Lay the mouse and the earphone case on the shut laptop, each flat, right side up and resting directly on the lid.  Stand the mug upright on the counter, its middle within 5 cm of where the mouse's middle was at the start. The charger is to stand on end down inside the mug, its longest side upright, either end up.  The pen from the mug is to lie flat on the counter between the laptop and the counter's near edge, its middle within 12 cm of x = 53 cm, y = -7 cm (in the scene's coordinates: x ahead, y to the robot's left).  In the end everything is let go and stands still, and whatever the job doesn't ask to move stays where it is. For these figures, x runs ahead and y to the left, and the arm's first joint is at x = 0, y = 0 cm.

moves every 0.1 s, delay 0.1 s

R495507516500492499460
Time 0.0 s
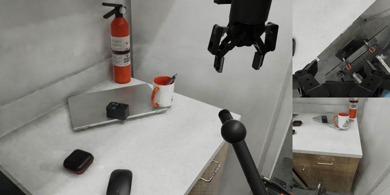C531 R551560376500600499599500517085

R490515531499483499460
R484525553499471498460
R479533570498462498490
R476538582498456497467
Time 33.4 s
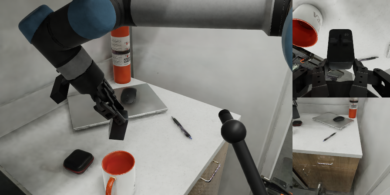C531 R481591374557581512483497599044

R503500431501495481490
R502508456500497488490
R501509475500498493490
R501507487500499496490
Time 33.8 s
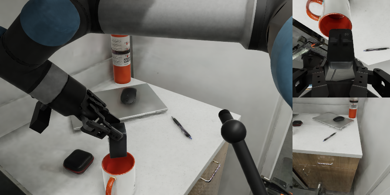C531 R481590358568571515479500598044

R501504494
R500502497
hold
hold
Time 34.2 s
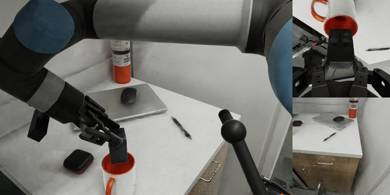C531 R482591357569570515478500598044

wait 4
R499504500
R499508500
R499524500
R499539500
R500551500
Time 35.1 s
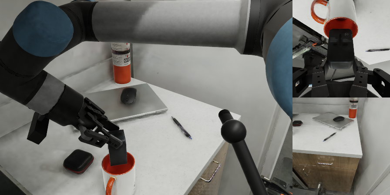C531 R481594357569570515478500598044

R500558500
R500550500
R501541500
R501528500
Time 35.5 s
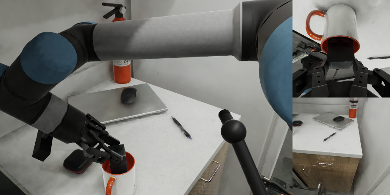C531 R481606357569570515478500598044

R501517500
R501510500
R501506500
R501504500
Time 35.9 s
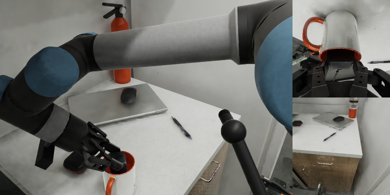C531 R481610357569570515478500598044

R501503500
R501502500
hold
hold
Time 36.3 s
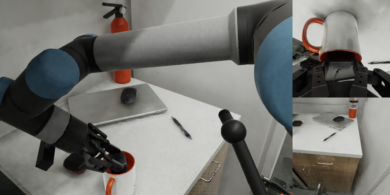C531 R481610357570570515478500598044

R500500500500500500514
R500499500500500500508
R500499500500500500508
R500499500500500500508
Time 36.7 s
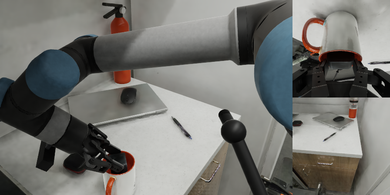C531 R481610357570570515478500598046

R500498500500500500507
hold
R500491500
R500483500
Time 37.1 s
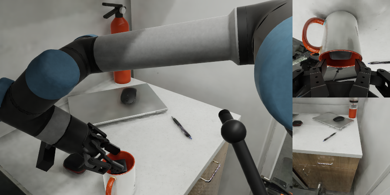C531 R481610356570570515478500598052

R499484500
R499486500
R499490500
R499494500
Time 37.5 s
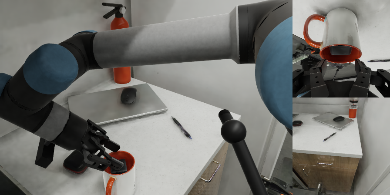C531 R481607357570570515478501598052

R500495500
R500497500
R500498500
hold
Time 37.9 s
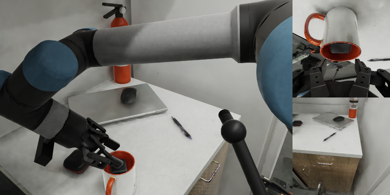C531 R481606357570570515478500598052

hold
hold
hold
hold
R498488501499499501533
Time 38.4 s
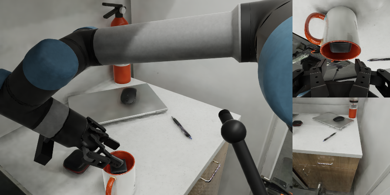C531 R481606357569570515478500598052

R497475502498498502533
R486477509493489508533
R475483515488481514533
R464496523483473520520
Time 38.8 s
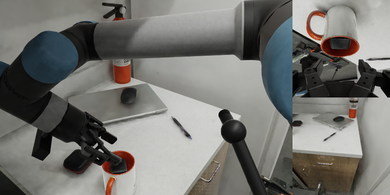C531 R479602357566573516474502596079

R455507528480467525506
R450517531477463527500
R448524533476461529500
R447530534476460529500
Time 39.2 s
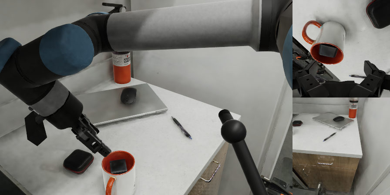C531 R468604364544588517447509584085

R446534534476459530500
R448538533477461529500
R451541531478462528500
R462542524483471522500
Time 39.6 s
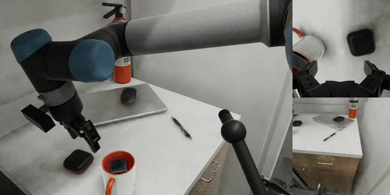C531 R456612372515598509421507561085

R473544518488478516500
R484535512493487509500
R492526507496493505500
R497517504498497502500
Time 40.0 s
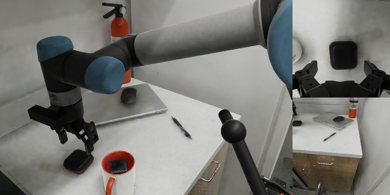C531 R449620376500600501411500545085

R500511502
R501508502
R502507501
R502506501
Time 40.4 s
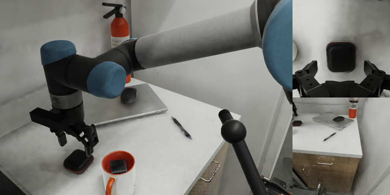C531 R449622377499600501410499544085

R501504501
R501502501
hold
hold
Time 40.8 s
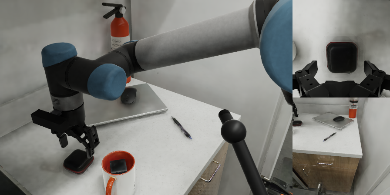C531 R449623377500600500411500545085

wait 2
R498507499500499500500
R497516499500498500500
R497525499
R497531499
R498532498
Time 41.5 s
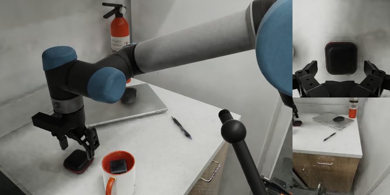C531 R449627377500600500410500544085

R499531498
R499523498
R499516498
R499509498
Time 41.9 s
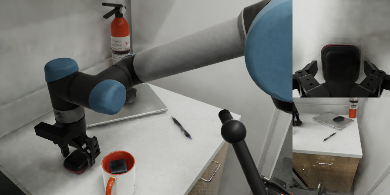C531 R449634377500600500410500543085

R499505498
R499502498
R499501498
R499500498
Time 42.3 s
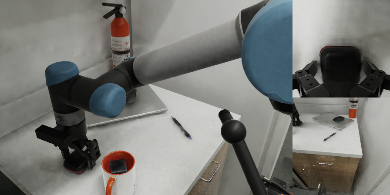C531 R449635377500600500410500543085

hold
R500499499500499500460
R500499499500500500460
R500499500500500500460
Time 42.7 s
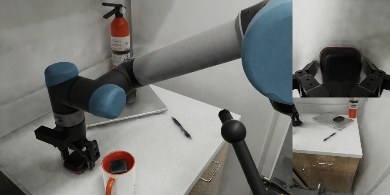C531 R448635377500600500410500543085

hold
R500499500500500500460
R500499500500500500460
R500499500500500500460
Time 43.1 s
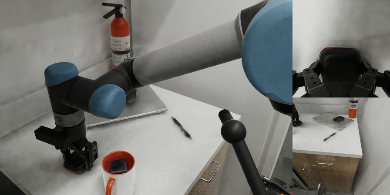C531 R448635377500600500410500543068

R500483505500500500460
R500466510
R498460536
R497458562
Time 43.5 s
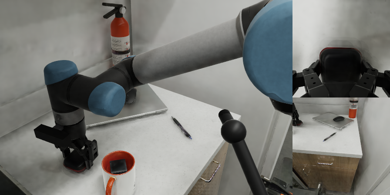C531 R448632378500600500409500543068

R496464585
R496471601
R496481609
R496487613
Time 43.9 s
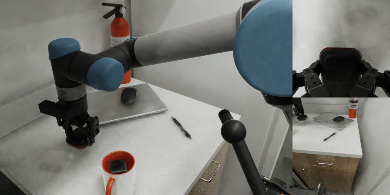C531 R448624397500600500409500542068

R496495615
R496500616
R497510600
R498519584
